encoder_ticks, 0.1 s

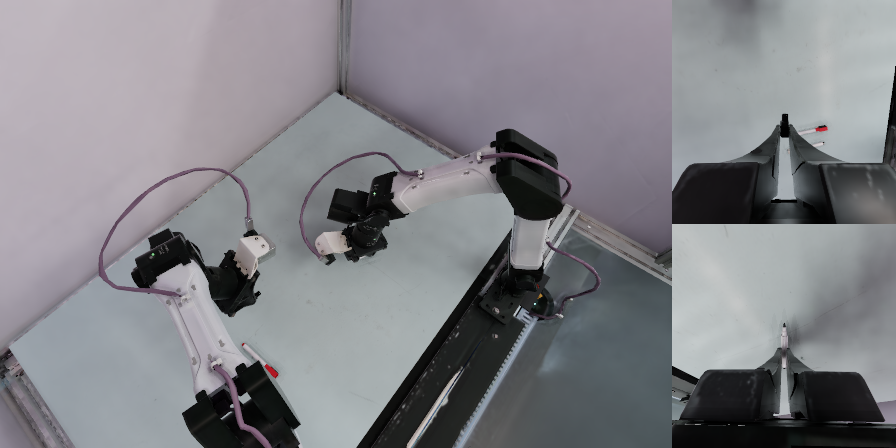R joints 28 110 71 -42 -6 -38, 310 -146 27, 10 17 -98, 91 -41 2, 8. L joints -14 133 125 -86 37 84, 405 128 123, -18 -58 -80, -98 15 11, 12. Camera 110 202 834, 33 -38 -86, -76 -65 0
2368,3300,2852,1575,1979,1618,8,1887,3559,3468,1074,2470,3003,12

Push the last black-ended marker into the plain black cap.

2447,3185,2818,1640,2115,1634,0,1887,3559,3468,1074,2470,3003,0
